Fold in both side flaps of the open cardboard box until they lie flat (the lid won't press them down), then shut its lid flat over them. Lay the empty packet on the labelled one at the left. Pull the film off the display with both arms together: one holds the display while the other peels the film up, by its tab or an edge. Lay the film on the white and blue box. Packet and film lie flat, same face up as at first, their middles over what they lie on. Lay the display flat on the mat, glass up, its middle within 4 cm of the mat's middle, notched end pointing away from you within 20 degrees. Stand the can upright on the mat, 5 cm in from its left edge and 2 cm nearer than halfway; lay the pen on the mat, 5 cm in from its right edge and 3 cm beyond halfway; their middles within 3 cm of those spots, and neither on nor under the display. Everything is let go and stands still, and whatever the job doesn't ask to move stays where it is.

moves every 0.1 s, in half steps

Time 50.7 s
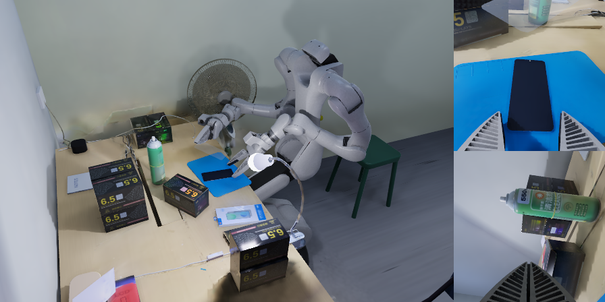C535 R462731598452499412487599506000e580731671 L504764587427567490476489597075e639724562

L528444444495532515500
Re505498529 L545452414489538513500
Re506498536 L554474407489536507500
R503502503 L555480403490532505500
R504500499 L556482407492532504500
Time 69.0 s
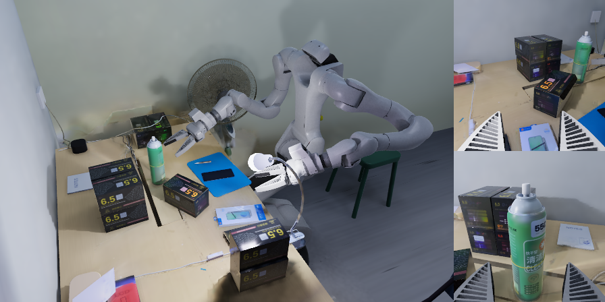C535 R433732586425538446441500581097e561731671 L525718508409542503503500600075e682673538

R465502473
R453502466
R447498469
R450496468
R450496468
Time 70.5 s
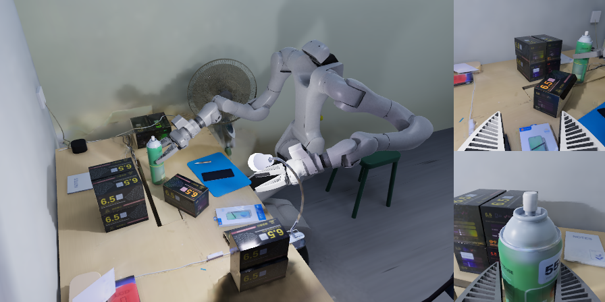C535 R415733573425538446441500581074e546727660 L525718508409542503503500600075e682673538

R500500500500500500477
R500500500500500500477
R500500500500500500477
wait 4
R516476508
R533452516
R575458522500498500490
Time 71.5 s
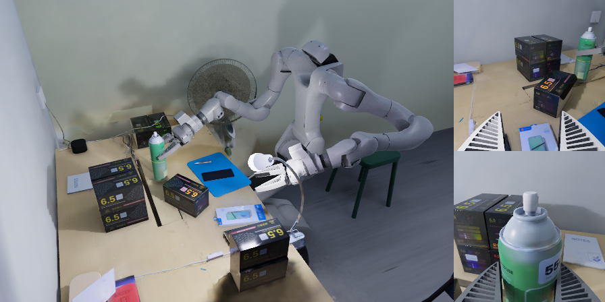C535 R420728575425538446441499581074e548728661 L525718508409542503503500600075e682673538

R611482522500496500490
R631502519501494498490
R632506521501492498490
R634508511501492498490
R634508505501492498490
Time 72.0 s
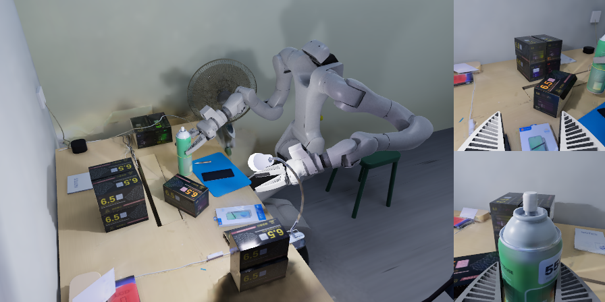C535 R450725578428537441437500577074e568731670 L525718508409542503503500600075e682673538

R634510494501490498490
R630510491501490498490
R628508479500490500490
R626504474500490500490e564482559
R625506470500490500490e552480558
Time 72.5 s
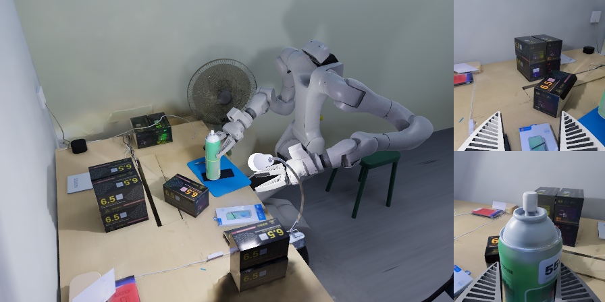C535 R483727572434538435430500571074e587729682 L525718508409542503503500600075e682673538

R622504467500490500490
R591514477500492500490
R562522486
R531528496
R518532498
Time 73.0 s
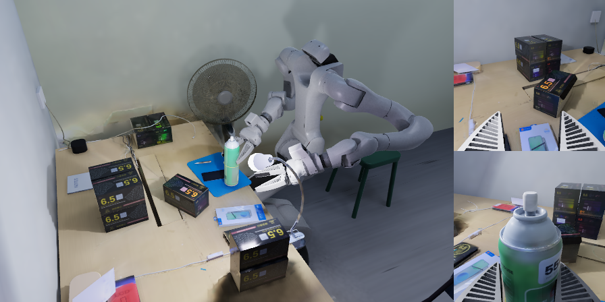C535 R500731567437538432426500568074e594724692 L525718508409542503503500600075e682673538

R503518503
R504508501
hold
hold
R499500502500500500527
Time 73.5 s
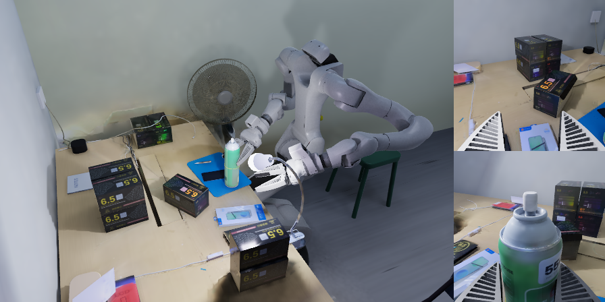C535 R501733567437538432426500568075e595724693 L525718508409542503503500600075e682673538

R499500502500500500527
R499500502500500500522
hold
hold
hold
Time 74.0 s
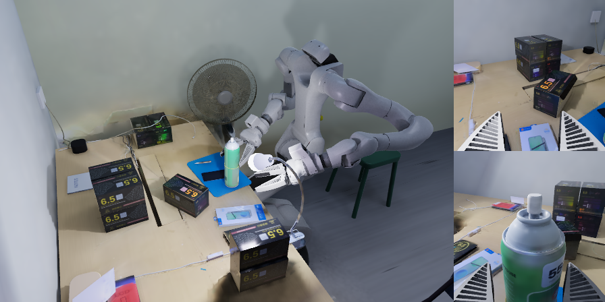C535 R501733567437538432426500568098e595723695 L525718508409542503503500600075e682673538

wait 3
R522496523
R545490546
R555490560
R559492561
R537498539
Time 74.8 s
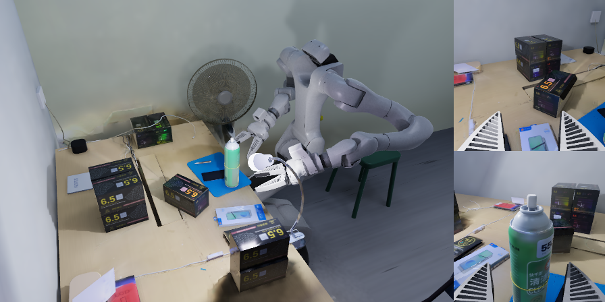C535 R510730578437537432426500568098e601713709 L525718508409542503503500600075e682673538

R518504515
hold
hold
hold
hold
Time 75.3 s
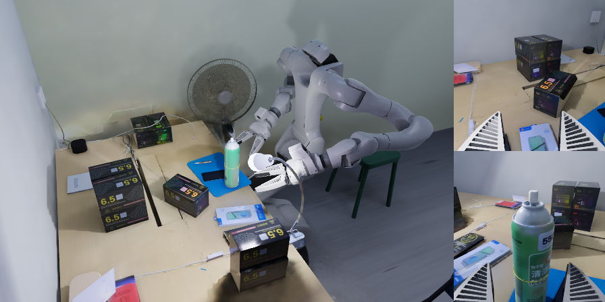C535 R512731579438538432426500568098e602711711 L525718508409542503503500600075e682673538

hold
hold
hold
hold
hold
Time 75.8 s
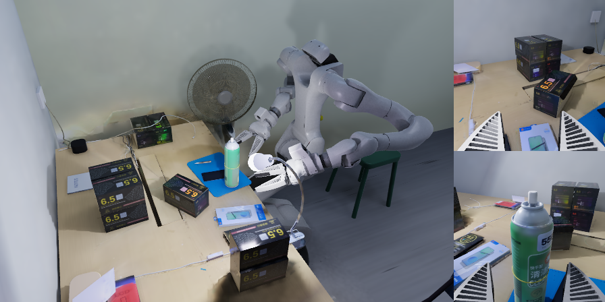C535 R512730579437538432426500568098e602711711 L525718508409542503503500600075e682673538

hold
hold
hold
hold
hold
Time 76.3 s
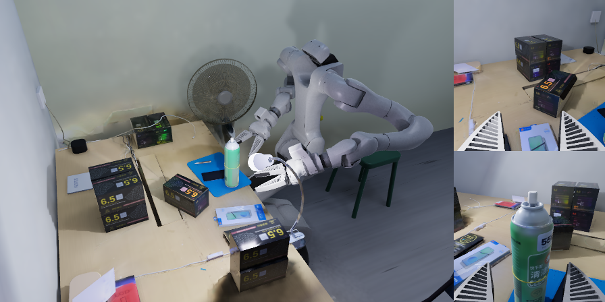C535 R512730579437538432426500568098e602711711 L525718508409542503503500600075e682673538

done
